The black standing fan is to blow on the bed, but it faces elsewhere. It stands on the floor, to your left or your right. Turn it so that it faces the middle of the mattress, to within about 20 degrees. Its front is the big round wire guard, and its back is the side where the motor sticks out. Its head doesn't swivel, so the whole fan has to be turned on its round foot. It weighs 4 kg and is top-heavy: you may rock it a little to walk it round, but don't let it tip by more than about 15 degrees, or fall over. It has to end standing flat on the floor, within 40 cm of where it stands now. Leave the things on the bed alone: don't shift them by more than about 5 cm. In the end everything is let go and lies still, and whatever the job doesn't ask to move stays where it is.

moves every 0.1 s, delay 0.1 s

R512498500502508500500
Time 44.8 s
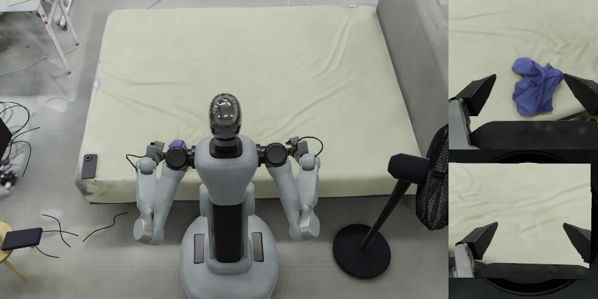C556 R574997595476559577596500529099e576950447 L412999588520560578597501475099e414950442

R525497500505515501500
R529495500506518501500e476495490
R529496500506518501500e484491491
R526498497505517501500
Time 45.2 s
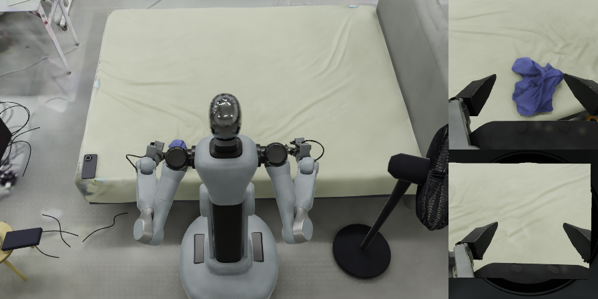C556 R585995596493553584600500508099e569950445 L412999588520560578597501475099e414950442

R527497498505518500500
R528495499506518499500e484500497
R527494499507517500500e493497497
R525498496505517499500
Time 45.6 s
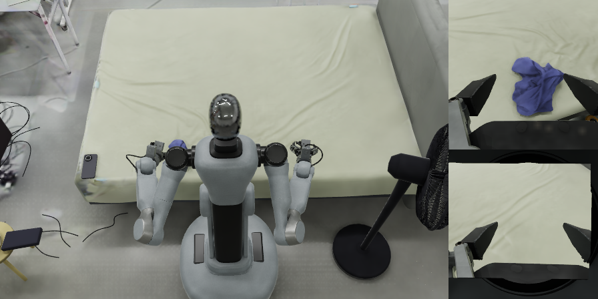C556 R598993596517546587598500482099e560951443 L412999588520560578597501475099e414950442

R527498496505518499500
R527497497506518499500e494509505
R528496497506518498500e504507505
R525499496504516498500
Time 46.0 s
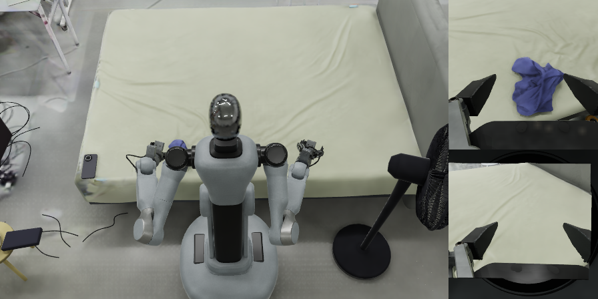C556 R611991594541538583590500456099e555954445 L412999588520560578597501475099e414950442

R526498496505517498500
R528498495505518497500e500519514
R527499495504518497500e510518515
R525499496504516497500
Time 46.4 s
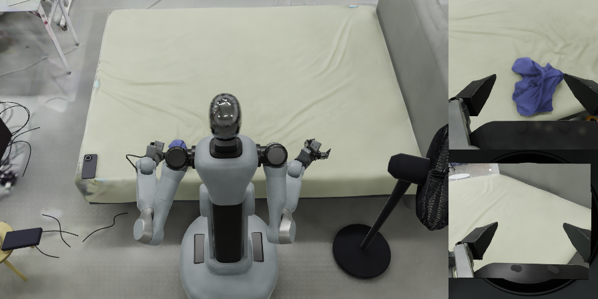C556 R625990592566529569573499431099e554963451 L412999588520560578597501475099e414950442

R525497496504517496500
R527498493503518496500e509524524
R526499494504518497500e518522525
R525498496503517495500
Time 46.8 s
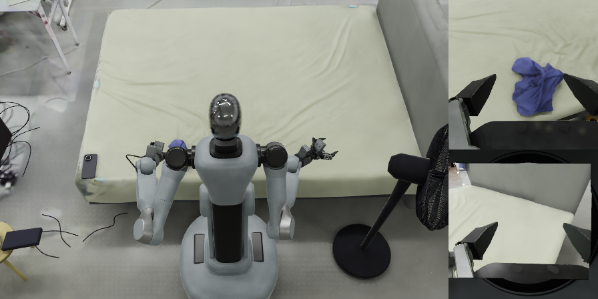C556 R637987589583521551552500415099e555972461 L412999588520560578597501475099e414950442

R524499495502517495500
R525499493502517496500e516521532
R525499493502518496500e524518532
R525497495501517494500
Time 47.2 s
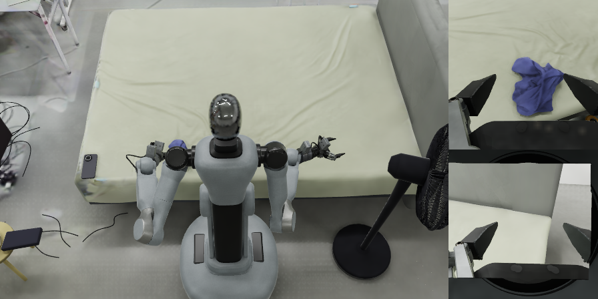C556 R648986585595513528528500404099e559981475 L412999588520560578597501475099e414950442

R524499495501517494500
R524499492501518495500e513515540
R525498491500518495500e513513541
R524497493499517494500
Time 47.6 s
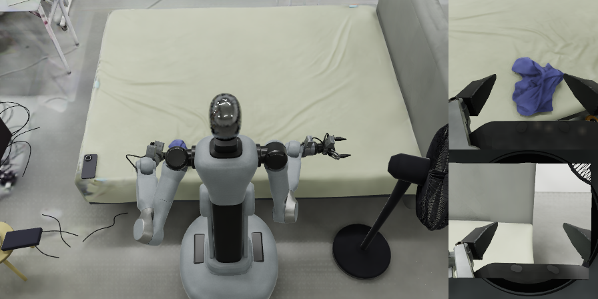C556 R657984582600505506506500400099e563987489 L412999588520560578597501475099e414950442

R524499491499518495500
R524498491499519495500
R523497491499519494500e495508553
R523498491498518495500e492506555
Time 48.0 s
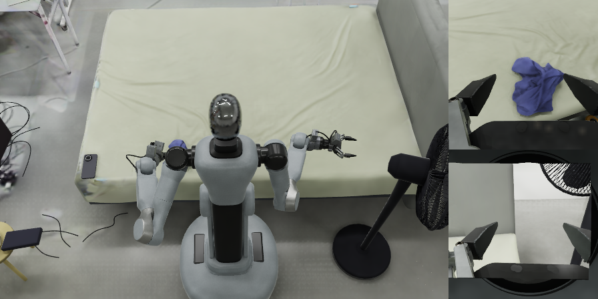C556 R668981579597494476476500403099e565992509 L412999588520560578597501475099e414950442

R521503490498518497500
R513503494499511498500
R512501496498510498500e495498534
R512500493498512497500e493497540
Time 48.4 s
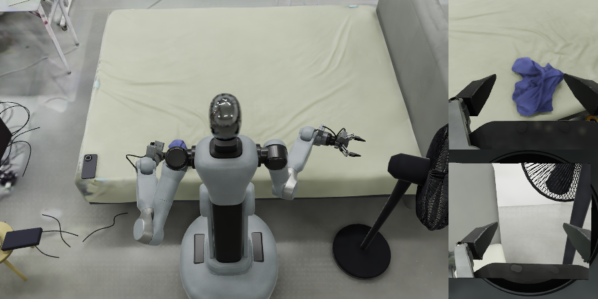C556 R674980576591490460460500408099e565992524 L412999588520560578597501475099e414950442

R512504495499511499500
R507504496499507500500
R507500497499506499500e495496524
R507499497499506498500e492495527
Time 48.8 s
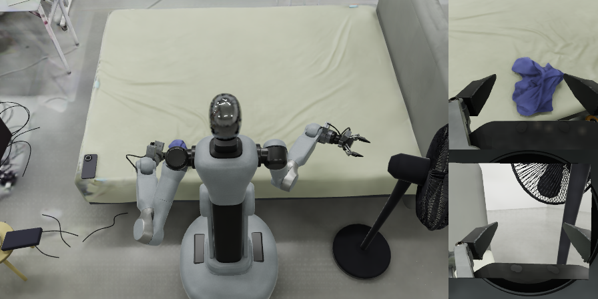C556 R678979575584485449448500415099e564990537 L412999588520560578597501475099e414950442

R506504497500506500500
R505504497499506500500
R506500497499506499500e500493522
R506500497499505499500e497492524
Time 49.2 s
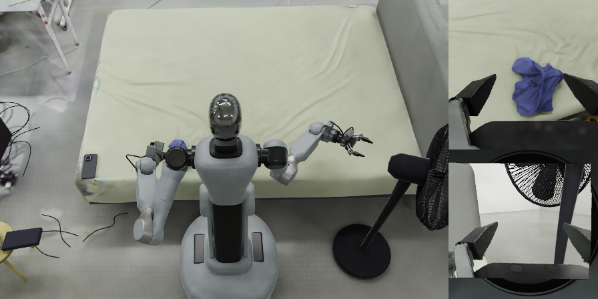C556 R681979574579482442441500419099e563988546 L412999588520560578597501475099e414950442

R504504498500504501500
R502505499
hold
hold
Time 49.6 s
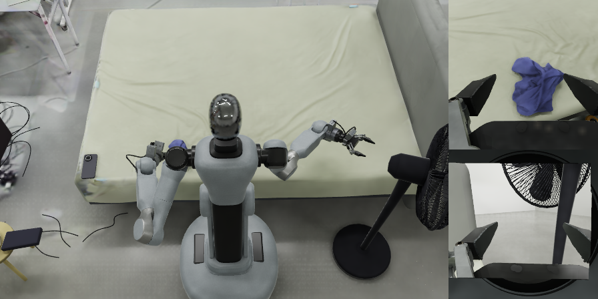C556 R682980573578483440439499421099e563986551 L412999588520560578597501475099e414950442

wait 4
R507503487502506503500
R515506474505512506500
R512503481504509504500e504487525
R510506481505509504500e505486526
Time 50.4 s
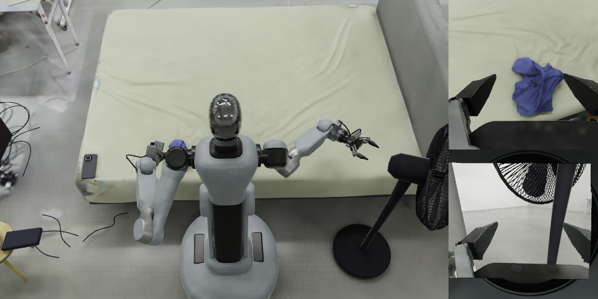C556 R686980567572488432431500427099e566984555 L412999588520560578597501475099e414950442

R511514474507512507500
R510506480504509504500
R510504480504509503500e513483520
R511509475507512506500e517475527
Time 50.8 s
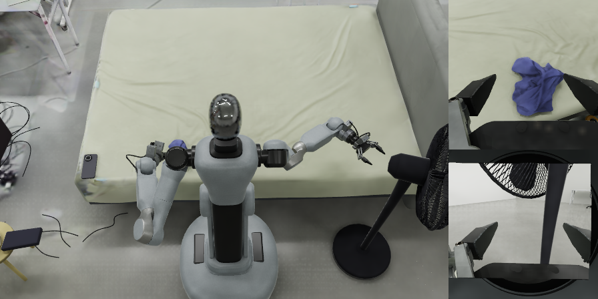C556 R690983558561497421421500439099e572976564 L412999588520560578597501475099e414950442

R514509466510515506500
R513507466509515505500
R511508467509515505500e532462523
R510509468510515505500e535457521
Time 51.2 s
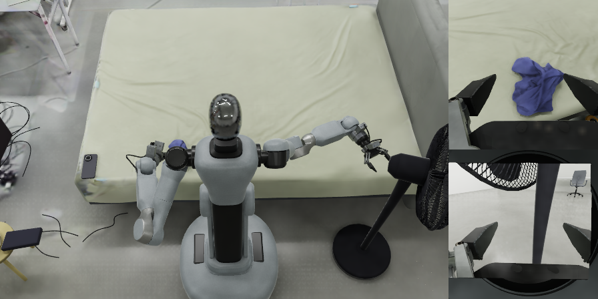C556 R697984544543511410410500457099e581965573 L412999588520560578597501475099e414950442

R505510482507509504500
R503509485506507503500
R503507483506508503500
R506502478506509502500
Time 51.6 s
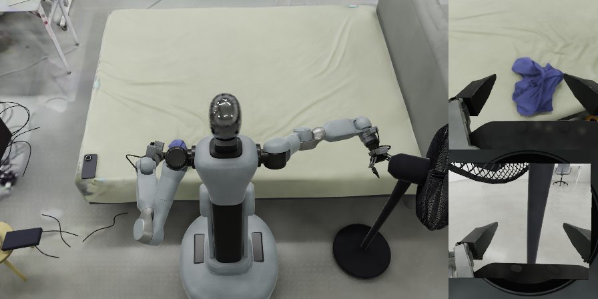C556 R699986536531519407405500468099e590955577 L412999588520560578597501475099e414950442

R502505489505505502500
R500507495504504502500
R501504492503504501500e515480501
R501505490505505501500
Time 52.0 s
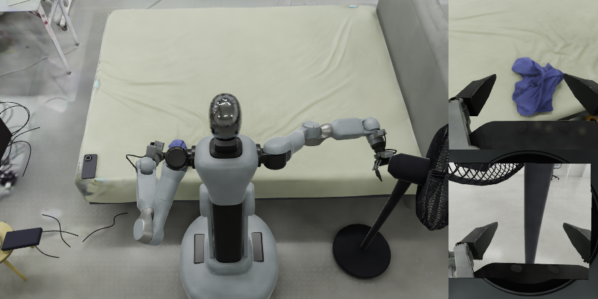C556 R701986530522525406403500477099e598945578 L412999588520560578597501475099e414950442

R501504493504504501500
R501502495502503501500
R500504496503503501500
R500506496503502501500
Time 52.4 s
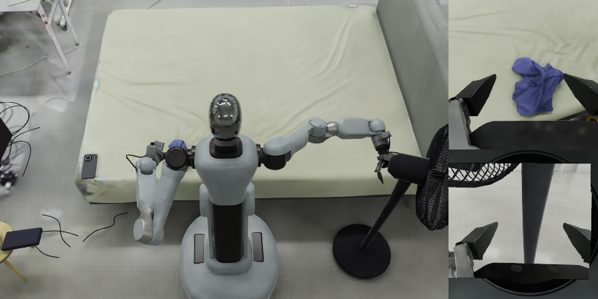C556 R701986527517528406402500482099e604939577 L412999588520560578597501475099e414950442

R500503495503502501500
R501501495502502501500
R501500497e507489498
R500502500e504493499
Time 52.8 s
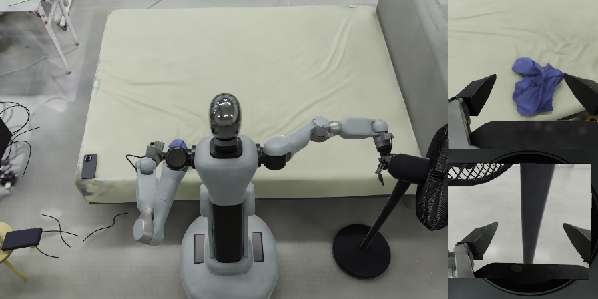C556 R702986524514530406401499485099e606936577 L412999588520560578597501475099e414950442

R499505503
R500502501
hold
hold
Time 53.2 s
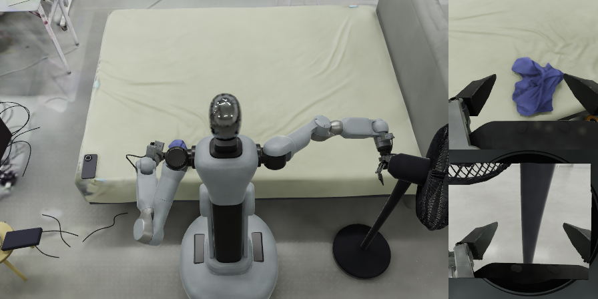C556 R702987525514531406401499485099e607935576 L412999588520560578597501475099e414950442

hold
R499507487
R499515474
R497518468
R497510481
R499506483
